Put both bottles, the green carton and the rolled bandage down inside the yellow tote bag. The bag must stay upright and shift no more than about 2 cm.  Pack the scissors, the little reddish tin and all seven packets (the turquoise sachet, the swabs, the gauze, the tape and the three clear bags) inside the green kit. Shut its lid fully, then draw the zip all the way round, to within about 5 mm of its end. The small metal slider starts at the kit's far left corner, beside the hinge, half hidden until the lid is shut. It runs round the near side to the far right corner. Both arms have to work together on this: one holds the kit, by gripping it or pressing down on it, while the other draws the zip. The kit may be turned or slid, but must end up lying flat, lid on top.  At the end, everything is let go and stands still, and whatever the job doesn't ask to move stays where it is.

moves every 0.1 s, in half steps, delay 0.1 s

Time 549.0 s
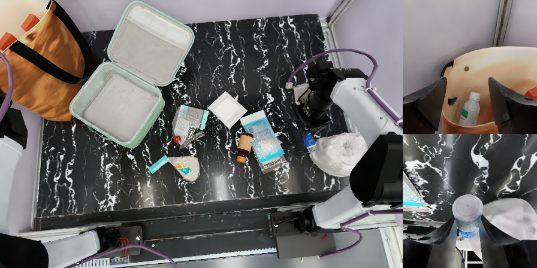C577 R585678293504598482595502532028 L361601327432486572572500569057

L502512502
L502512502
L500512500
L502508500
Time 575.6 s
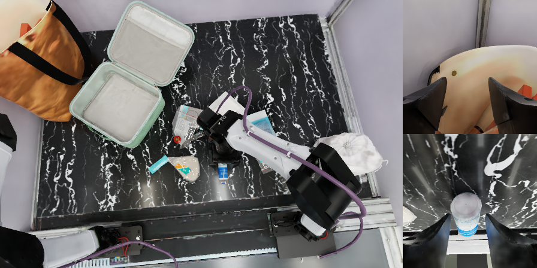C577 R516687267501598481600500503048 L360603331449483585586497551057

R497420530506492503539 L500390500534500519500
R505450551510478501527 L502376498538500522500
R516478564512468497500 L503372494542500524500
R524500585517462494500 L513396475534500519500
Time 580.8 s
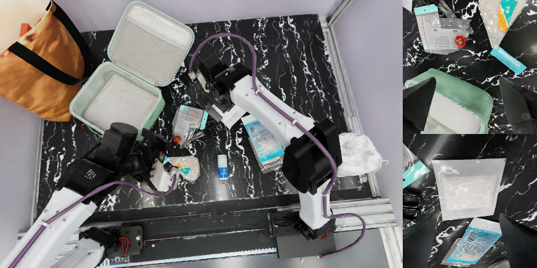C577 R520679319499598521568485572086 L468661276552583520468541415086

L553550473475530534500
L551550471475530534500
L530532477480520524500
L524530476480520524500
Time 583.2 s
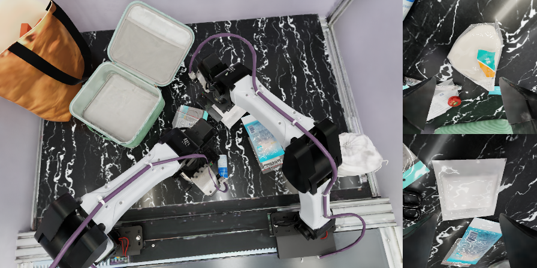C577 R520679319499598521568485571086 L488679270518597483430500429086

L499500494
L502500496
hold
hold
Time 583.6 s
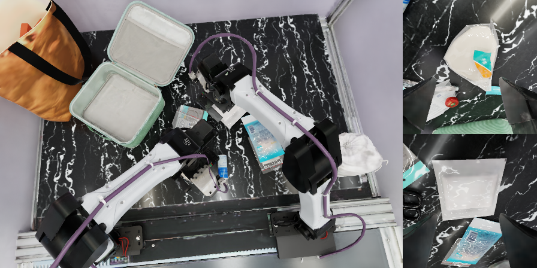C577 R520679319499598521568485571086 L488679269516597481430498429086

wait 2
R500504502
R500510504500502502500
R500514504
R501520506500506500500
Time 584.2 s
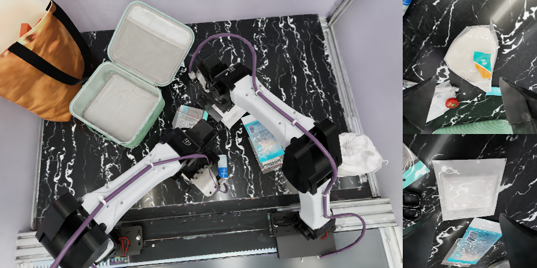C577 R520679319499598521569486571086 L488679269517597481430498429086

R501526506500506500500
R501530506500506500500
R502536504
R504540502
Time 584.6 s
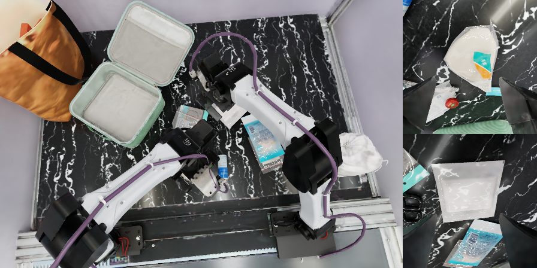C577 R519679320498598522570486570086 L488679269517597481430498429086

R506544499
R509550495494502495500
R509558491493502493500
R511562487493500493500
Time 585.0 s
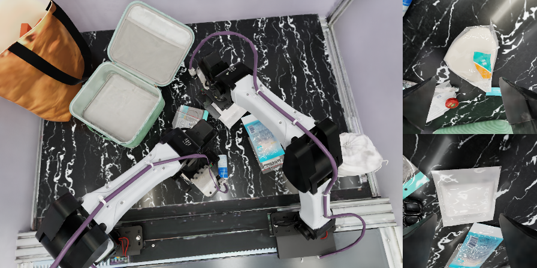C577 R518679321496597524571485569086 L488679269517597481430498429086

R514566485491500493500
R514570485491500491500
R511564487491500493500
R511566489491500493500
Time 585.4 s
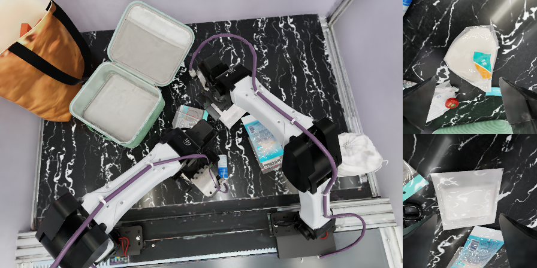C577 R518682321496597524571485569086 L488679269517597481430498429086

R514568485491500493500
R514568485491500493500
R516568483491500493500
R514568485491500493500
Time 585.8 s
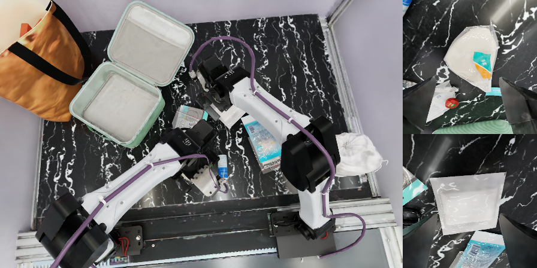C577 R518684321496597524571485569086 L488679269517597481430498429086

R514566485491500493500
R514568485491500493500
R514568485491500493500
R514566483491500493500
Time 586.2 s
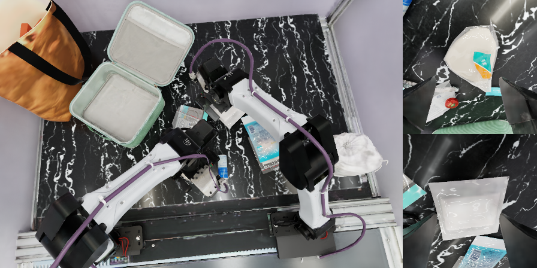C577 R518687321496597524571485569086 L488679269517597481430498429086

R517564488491500493500
R521566490491500493500
R500500500500500500500
hold
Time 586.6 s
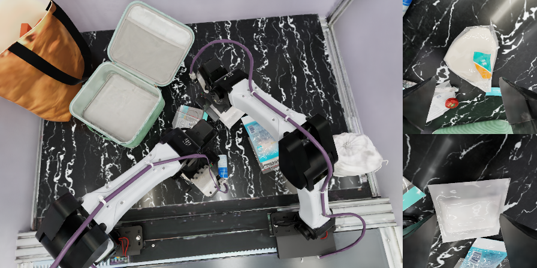C577 R518687322496597524571486569086 L488679269517597481430498429086

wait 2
R502506500496500504500
R504512502489500509500
R506514503484500515500
R510518505482500516500
R510526501481498514500
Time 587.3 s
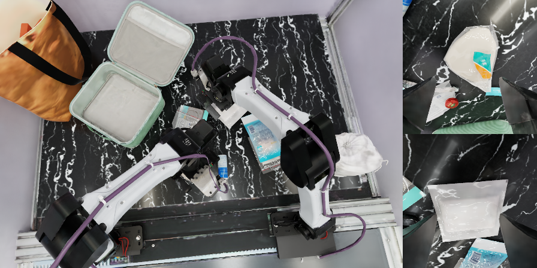C577 R518686323491597522573491568086 L488679269517597481430498429086

R507534495479496514500
R499536490481494510500
R499538486483492506500
R499534486488492501500
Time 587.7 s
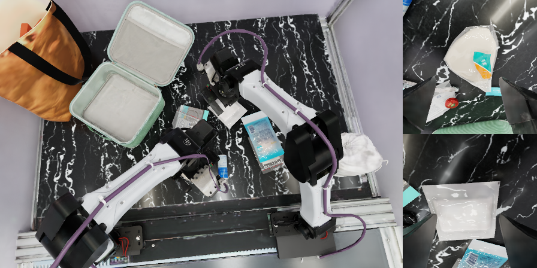C577 R520686325485597518575499566086 L488679269517597481430498429086

R501530488490494499500
R503530490492494499492
R503532492492494497492
R503528492492496497494
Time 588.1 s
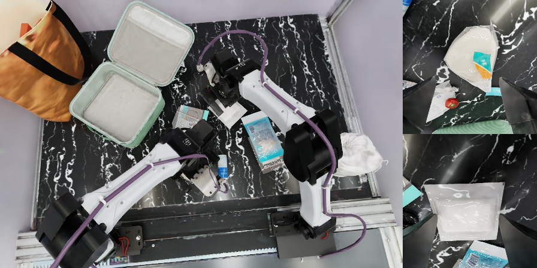C577 R519687324483597515574502568082 L488679269517597481430498429086

R505522494494498497500
R505502492
R505482492
R505454494
